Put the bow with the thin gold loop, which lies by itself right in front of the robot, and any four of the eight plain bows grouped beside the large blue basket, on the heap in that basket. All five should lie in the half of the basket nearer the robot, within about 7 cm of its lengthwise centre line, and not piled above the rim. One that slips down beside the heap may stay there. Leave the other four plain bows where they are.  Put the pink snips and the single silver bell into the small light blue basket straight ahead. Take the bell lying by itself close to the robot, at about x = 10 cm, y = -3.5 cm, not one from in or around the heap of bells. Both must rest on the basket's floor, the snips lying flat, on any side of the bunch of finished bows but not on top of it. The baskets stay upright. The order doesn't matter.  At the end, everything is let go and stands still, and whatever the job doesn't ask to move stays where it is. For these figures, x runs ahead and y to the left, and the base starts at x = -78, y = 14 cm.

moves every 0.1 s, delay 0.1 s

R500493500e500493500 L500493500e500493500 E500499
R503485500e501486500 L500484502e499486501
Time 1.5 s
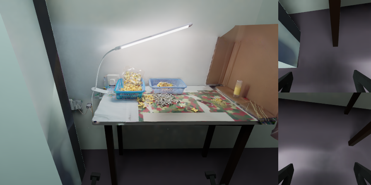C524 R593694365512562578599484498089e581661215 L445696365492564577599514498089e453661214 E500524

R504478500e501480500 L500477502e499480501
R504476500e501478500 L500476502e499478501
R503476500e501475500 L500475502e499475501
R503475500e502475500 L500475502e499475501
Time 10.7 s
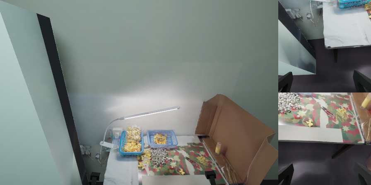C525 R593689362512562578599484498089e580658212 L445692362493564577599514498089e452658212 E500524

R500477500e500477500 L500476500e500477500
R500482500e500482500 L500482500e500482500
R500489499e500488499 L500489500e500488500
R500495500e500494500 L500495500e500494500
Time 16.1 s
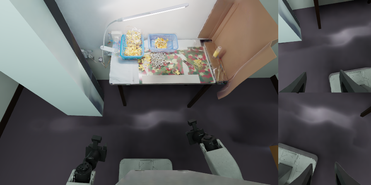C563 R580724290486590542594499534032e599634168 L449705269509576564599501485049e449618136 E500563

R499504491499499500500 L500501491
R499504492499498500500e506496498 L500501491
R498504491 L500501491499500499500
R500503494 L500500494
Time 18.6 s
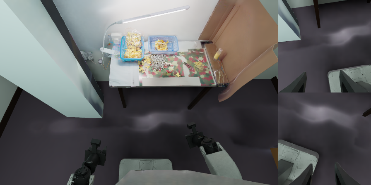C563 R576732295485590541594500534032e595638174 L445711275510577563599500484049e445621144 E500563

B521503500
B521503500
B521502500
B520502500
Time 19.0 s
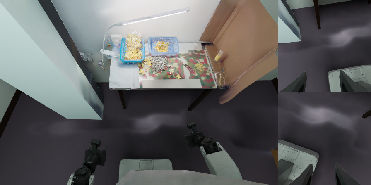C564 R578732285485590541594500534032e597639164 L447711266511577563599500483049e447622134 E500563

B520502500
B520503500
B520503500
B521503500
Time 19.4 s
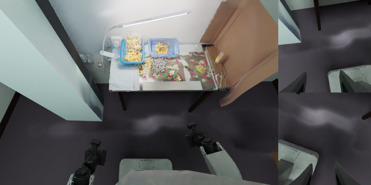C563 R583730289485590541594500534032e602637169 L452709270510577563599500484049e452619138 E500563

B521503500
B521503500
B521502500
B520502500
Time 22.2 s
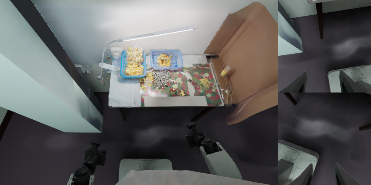C563 R579729291485590541594500534032e597636171 L447708272510577563599500484049e447618140 E500563

B520503500
B520503500
B520503500
B521502500
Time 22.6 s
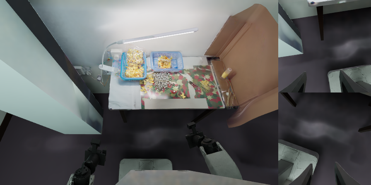C563 R579730291485590541594500534032e598636170 L448709272510577563599500484049e448619140 E500563

B521502500
B521502500
B521503500
B520503500
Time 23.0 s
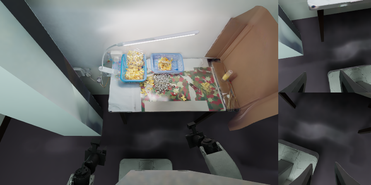C563 R577729288486590541594500533032e595636167 L446708270511577563598500483049e444619138 E500563

B520503500
B520503500
B520503500
B521502500
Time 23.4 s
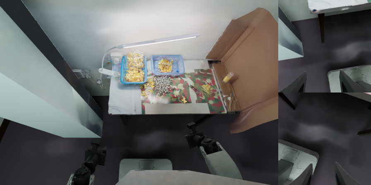C564 R579730284486590541595500533032e596636163 L447709267511577563598500482049e446619135 E500563

B521502500
B521502500
B521503500
B520503500
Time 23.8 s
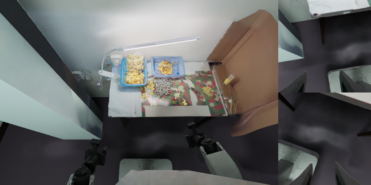C563 R579731288485590541594500533032e597638167 L447710270511577563599500483049e446620138 E500563

B520503500
B520503500
B520502500
B521502500
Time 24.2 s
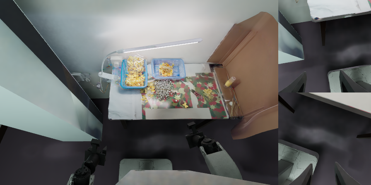C563 R577730291486590541594500533032e595637170 L446709273511577563598500483049e444619141 E500563

B521502500
B521503500
B521503500
B520503500
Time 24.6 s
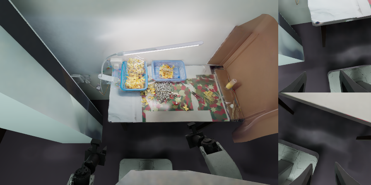C563 R577730289485590541594500533032e595636168 L445709271511577563599500483049e444619139 E500563

B520503500
B520502500
B520502500
B521502500
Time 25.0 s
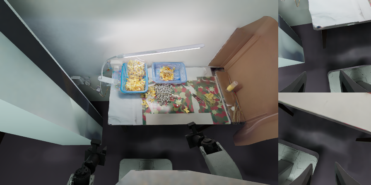C564 R580730287485590541594500534032e599637166 L448709268511577563599500484049e448619136 E500563

B521503500
B521503500
B521503500
B520503500
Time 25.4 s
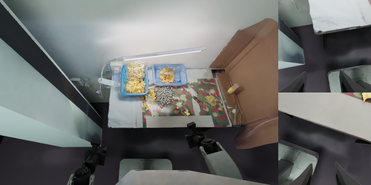C564 R577731289485590541594500534032e596637168 L446710270511577563599500483049e445620138 E500563

B520503500
B520503500
B520502500
B520502500
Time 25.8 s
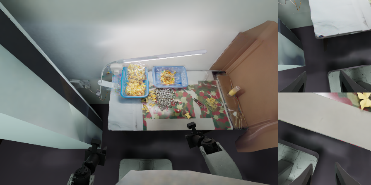C563 R579726288485590541594500534032e598632167 L448705269510577563599500484049e448615137 E500563

B521502500
B521503500
B521503500
B521503500
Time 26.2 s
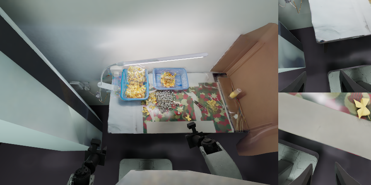C563 R580731290485590541594500533032e598637169 L448710272511577563599500483049e447620140 E500563

B520503500
B520502500
B520502500
B520502500
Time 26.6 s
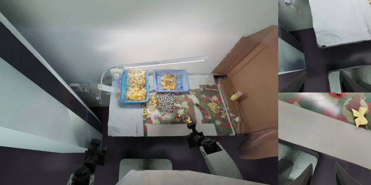C563 R581729290486590541595500533032e598636170 L449708274511577563598500482049e447618142 E500563

B521503500
B521503500
B521503500
B521503500
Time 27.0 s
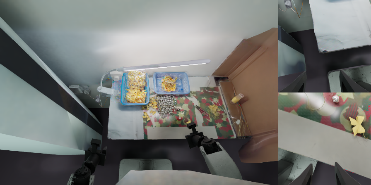C563 R577729288486590541594500533032e595636167 L445708270511577563598500483049e444618138 E500563

B520502500
B520502500
B520502500
B520503500
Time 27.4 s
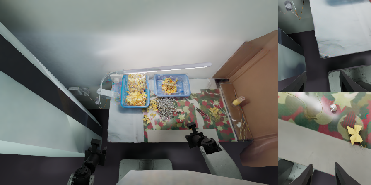C563 R577730291485590541594500534032e596636171 L445709272510577563599500484049e446619140 E500563

B521503500
B521503500
B521503500
B521502500
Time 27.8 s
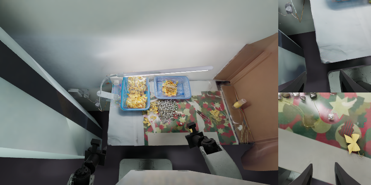C563 R575730288485590541594500534032e594637167 L444710269511577563599500483049e444620137 E500563

B520502500
B520502500
B520503500
B520503500
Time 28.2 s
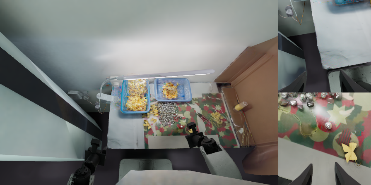C563 R577727292485590541594500535032e597634172 L446707272510577563599500484049e447617140 E500563

B521503500
B521503500
B521502500
B521502500
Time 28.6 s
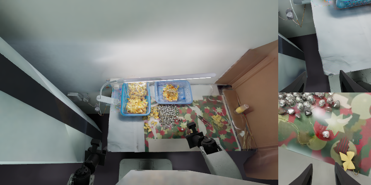C563 R578726291485590541594500534032e597633171 L446706272510577563599500484049e446616140 E500563

B520502500
B515502500
B510502500
B506502500
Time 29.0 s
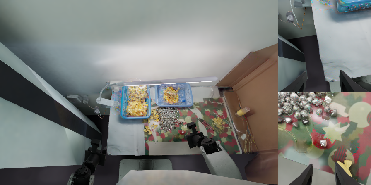C563 R577730289485590541594500533032e595636168 L445709271511577563599500483049e444619139 E500563

hold
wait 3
R499501502
R498503504
R498504504
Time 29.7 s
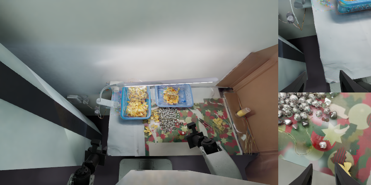C563 R576730289485590540594500534032e596636169 L445708269510577563599500484049e445618137 E500563

R497503506499500500500
R497503507
R497503507
R497503506
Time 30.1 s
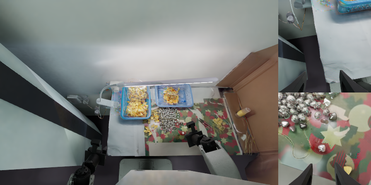C563 R576731291485590540594500535032e595637171 L445708269510577563599500484049e445618137 E500563

R496504505
R496504505
R496503506
R497503507
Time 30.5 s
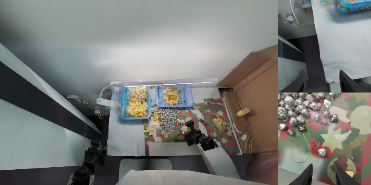C563 R576734292485591539594501534032e595638173 L445708269510577563599500484049e445618137 E500563

R496503506
R496503506
R495504506
R496503506
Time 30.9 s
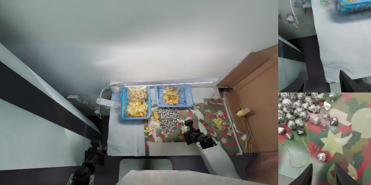C563 R575736294485591539594501534032e594639176 L445708269510577563599500484049e445618137 E500563

R496503506
R496504506
R497505504
R497505503
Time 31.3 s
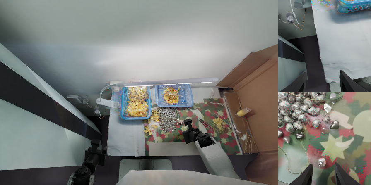C563 R574737296485591539594501534032e593640177 L445708269510577563599500484049e445618137 E500563

R497505502
R498505502
R498506502
R498506502
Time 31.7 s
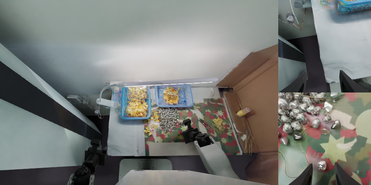C563 R574740296485591539594501534032e592641179 L445708269510577563599500484049e445618137 E500563

R498505501
R497504501
R497504501
R498504501
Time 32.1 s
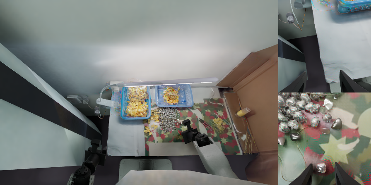C563 R574742296485591539594501534032e592641180 L445708269510577563599500484049e445618137 E500563

R498504502
R499504502
R500500500
hold
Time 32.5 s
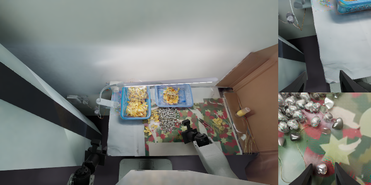C563 R574743296484591539594502534032e592641180 L445708269510577563599500484049e445618137 E500563

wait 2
R500501500
R500502500
R500502500500500500495
R500502499500500500495
R501502500500500499492
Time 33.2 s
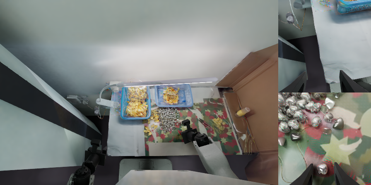C563 R573743296483591539594503535027e592641180 L445708269510577563599500484049e445618137 E500563

R502502500500500499492
R503502500500501499492
R504502501501501498492
R504502501501501498492
